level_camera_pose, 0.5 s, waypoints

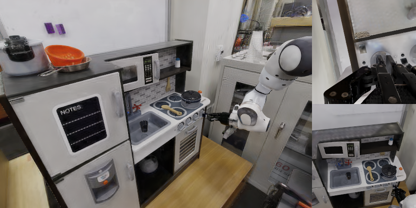R 299 574 862, -69 25 68, -73 -19 -66, 10. Camera 586, -2 49 87, 100 3 0
R575644465431525568427481434010

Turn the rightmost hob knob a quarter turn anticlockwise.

R574643465431524568428480434028
